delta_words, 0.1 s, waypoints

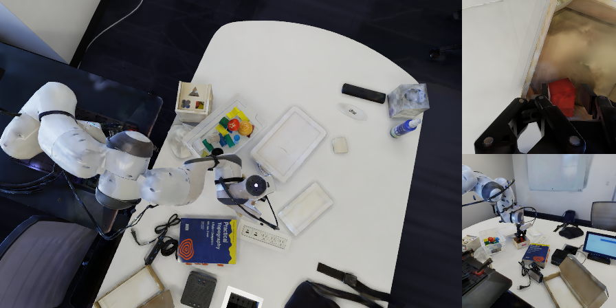R 81 1384 100, 0 100 0, -87 0 49, 44. Camera 1423, 0 98 19, 100 0 0

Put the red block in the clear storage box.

R left 1 up 2 cw 1 open 1
